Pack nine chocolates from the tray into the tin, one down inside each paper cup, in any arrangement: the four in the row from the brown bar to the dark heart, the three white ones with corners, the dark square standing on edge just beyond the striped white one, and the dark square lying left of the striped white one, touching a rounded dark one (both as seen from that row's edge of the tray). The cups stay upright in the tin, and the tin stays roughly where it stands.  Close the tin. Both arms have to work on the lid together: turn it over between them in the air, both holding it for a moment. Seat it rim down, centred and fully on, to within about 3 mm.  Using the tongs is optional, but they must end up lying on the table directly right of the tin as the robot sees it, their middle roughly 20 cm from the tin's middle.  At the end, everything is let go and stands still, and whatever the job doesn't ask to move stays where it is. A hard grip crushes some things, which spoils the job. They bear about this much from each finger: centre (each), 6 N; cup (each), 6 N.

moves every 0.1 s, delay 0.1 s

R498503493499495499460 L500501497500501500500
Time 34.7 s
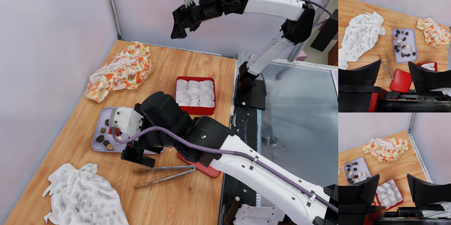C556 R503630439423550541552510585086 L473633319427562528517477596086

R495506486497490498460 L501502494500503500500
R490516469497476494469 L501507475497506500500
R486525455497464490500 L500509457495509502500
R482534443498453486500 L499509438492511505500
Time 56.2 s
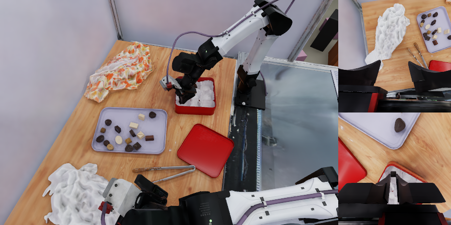C556 R509688391451584475455501589016 L472645273429564528538501593086

R500521500
R501522500
R500516500
R499511500
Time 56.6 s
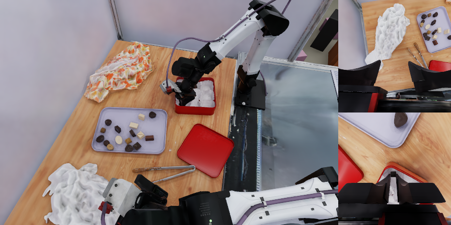C556 R509694392452584475455501589016 L472645273429564528538501593086

R498505500
R499502500
R501503500500499499514
R503503500500499498507
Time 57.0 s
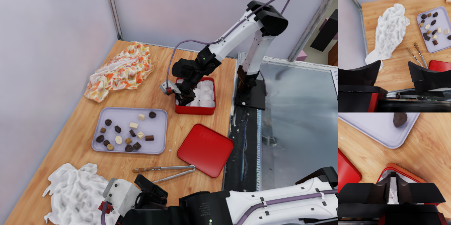C556 R508695392451584475456501590017 L472645273429564528538501593086

R505500501501499497505
R507495501501499496500
R508477501501499496500
R508458501501499496500
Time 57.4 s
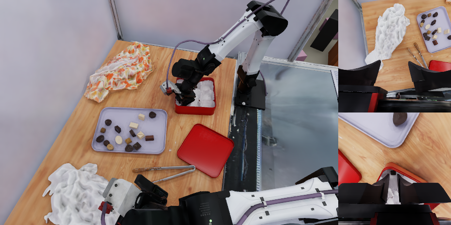C556 R509696392452585476456501590024 L472645273429564528538501593086

R498442498500499500500
R492436495
R477456484500498501518
R466478473501497498518
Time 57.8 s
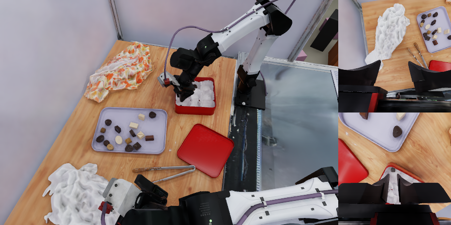C556 R505681391450583475456500590026 L472645273429564528538501593086

R451496461501497496514
R444506452501496495500
R438503449501496496500
R435498448501496498500
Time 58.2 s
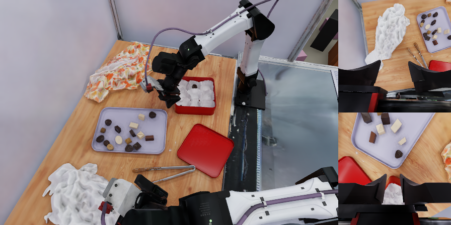C556 R488679380452584474453501588041 L472645273429564528538501593086

R434503448501496499500
R437513448501496498500
R449525455501497497500
R459530462501497496500
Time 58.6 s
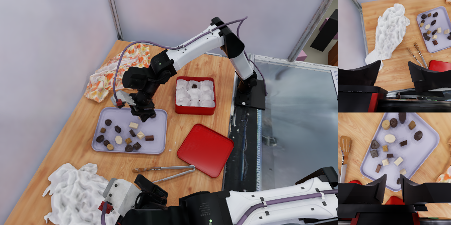C556 R463681364451582471450501587041 L472645273429564528538501593086

R480523476502498496500
R492511484501498497500
R503500491
R505493492
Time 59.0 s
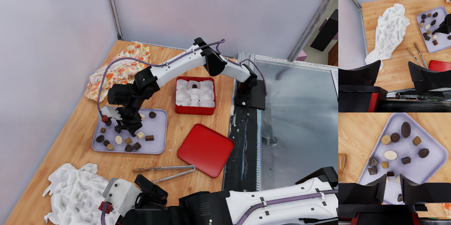C556 R453690358453583471450501586041 L472645273429564528538501593086

R504494492
R506496492
R506497492
R506497492
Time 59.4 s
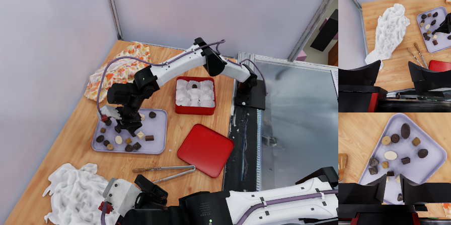C556 R453689357453583471450501586041 L472645273429564528538501593086

R505497493
R504500495
R503502498
R501502501
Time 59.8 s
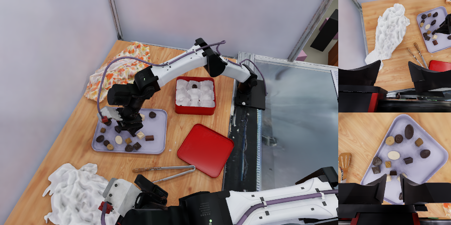C556 R454688355454584471448501586041 L472645273429564528538501593086

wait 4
R499502500500499501500
R498504499500498501500
R498508499
R498512500
R498516500
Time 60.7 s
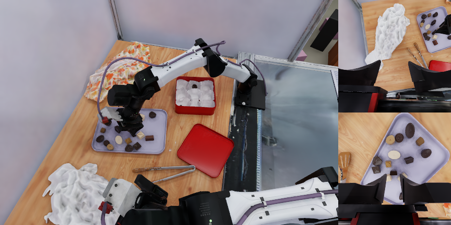C556 R455689355454584471448501586041 L472645273429564528538501593086

R499520500
R498519500
R497518500
R497514500
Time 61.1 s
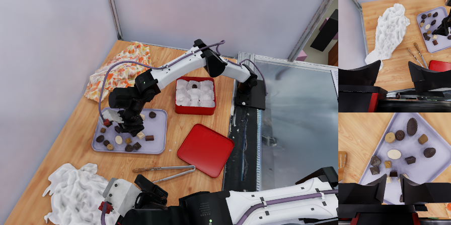C556 R455693356455584471448501586041 L472645273429564528538501593086

R498512500
R498509500
R498506500
R498505500
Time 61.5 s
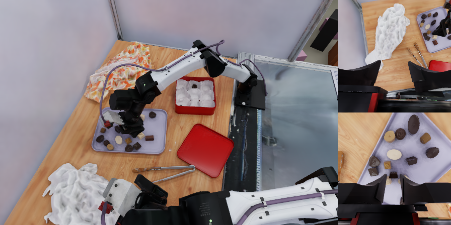C556 R455695355454584471448501586041 L472645273429564528538501593086

R499506500
R499505501
R499504501
R498500500
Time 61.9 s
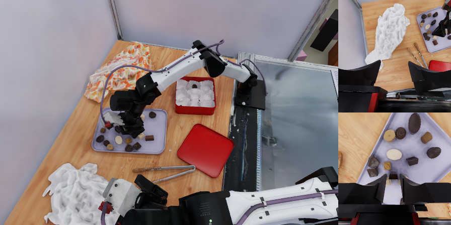C556 R455696356454584471448501585041 L472645273429564528538501593086

R498498500
R499498500500499500494
R500498500500499500494
R500499500500499499488
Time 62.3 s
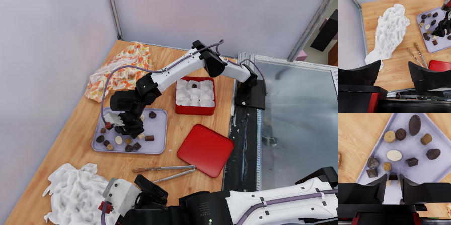C556 R455697355454584471447500585038 L472645273429564528538501593086

R500498500500499499488
R500498500500500499488
R500498500500500499488
R501499500500500499488
